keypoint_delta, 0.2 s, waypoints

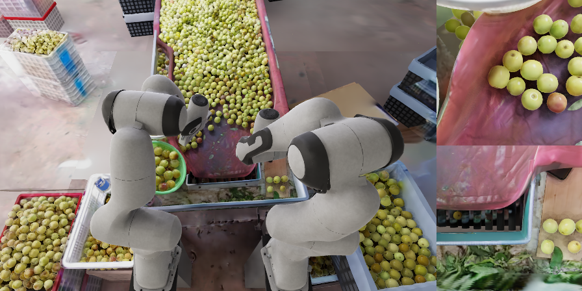R 189 972 555, 1 100 -7, 100 0 7, 37. L -106 1059 737, -16 98 7, 56 3 83, 41. Camera 1242, 1 84 54, 100 -2 0

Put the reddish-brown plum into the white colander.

R524475497496501500505500501 L512528521494500506499500492
